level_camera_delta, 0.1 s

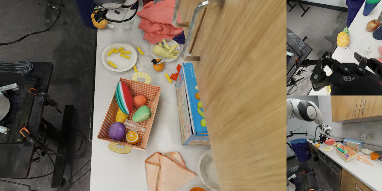R -169 667 750, -46 80 38, 80 19 57, 88. Camera 786, 1 89 45, 100 -1 0

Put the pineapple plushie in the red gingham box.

R500502545509501507499
